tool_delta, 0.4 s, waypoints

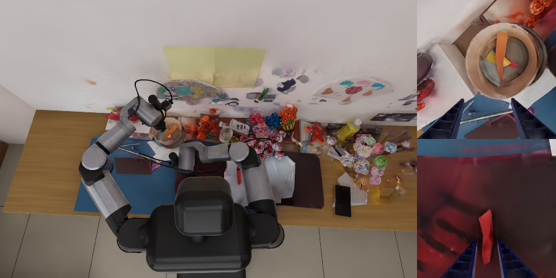R -93 1289 304, 0 100 3, 12 -3 99, 28. L -276 1118 504, 0 97 26, 73 18 -66, 62. Camera 1308, -2 94 35, 100 2 0

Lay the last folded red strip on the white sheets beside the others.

R501500502501501502499 L500500500500500499501
